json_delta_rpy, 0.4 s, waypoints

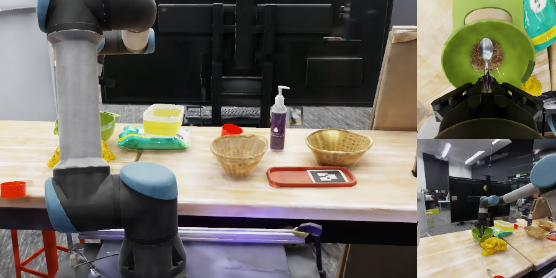R 577 203 89, -25 25 -93, -71 -71 0, 15. Camera -909 17 563, 93 -14 -35, -15 -99 0

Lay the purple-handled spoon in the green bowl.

{"arm": {"position": {"x": -1.5, "y": -0.8, "z": -20.2}, "rotation": {"roll": 0.0, "pitch": 0.3, "yaw": 0.0}, "grip": 0.04}}
